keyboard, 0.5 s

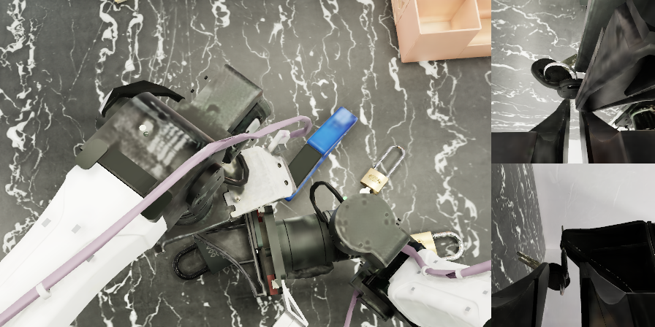R -55 609 72, -98 2 -19, -2 -100 0, 28. L -90 602 78, -1 100 -2, 36 -1 -93, 6. Camera 750, 1 97 24, 100 -1 0

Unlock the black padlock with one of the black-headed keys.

R> a4 r1 s1 x1 L> a1 s1 x6
